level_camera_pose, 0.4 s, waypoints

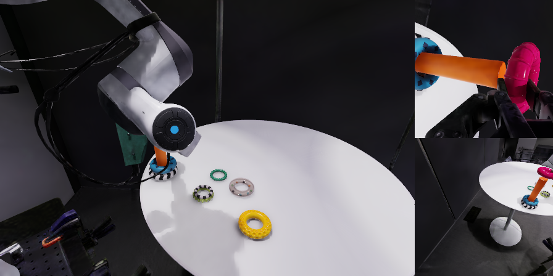R -158 277 596, -31 38 87, -13 -92 36, 28. Camera 494, -1 48 88, 100 2 0
R460569399469538587487408536028

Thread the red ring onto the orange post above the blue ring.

R461574399469538587487408536000
